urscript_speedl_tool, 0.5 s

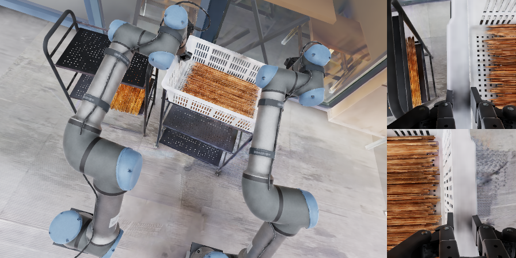R 524 709 609, 7 98 20, 95 -1 -31, 22. L 70 710 753, 12 91 39, 95 0 -31, 22. Camera 1496, 18 86 48, 98 -20 0

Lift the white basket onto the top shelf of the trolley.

speedl(in_tool([0.000, 0.001, 0.029, 0.00, 0.00, 0.00]), a=5) # right
rq_move(254) # right
speedl(in_tool([-0.006, 0.000, 0.030, 0.00, 0.00, 0.00]), a=5) # left
rq_move(254) # left
